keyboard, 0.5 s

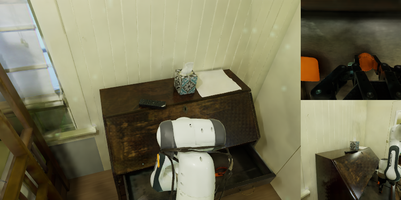R 137 1163 520, 1 100 -3, -96 0 -26, 31. Camera 1074, 1 66 75, 100 -1 0

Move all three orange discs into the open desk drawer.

> x31
